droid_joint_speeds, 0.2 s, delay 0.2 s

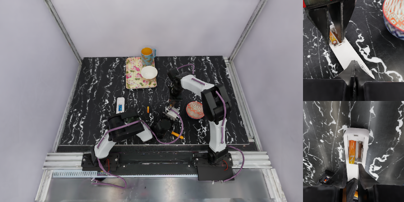R joints 26 118 86 -48 -6 27, 336 -97 42, 11 17 -98, 1 -99 -17, 20. L joints -69 123 46 61 -37 -5, 264 -99 38, 84 -50 -21, -53 -85 -7, 0. Camera -176 14 958, 50 1 -86, 0 -100 -1

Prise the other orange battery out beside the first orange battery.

[0.00, 0.02, 0.00, 0.02, 0.00, 0.00, 0.81, 0.00, 0.02, -0.01, 0.06, -0.01, 0.01, 1.00]
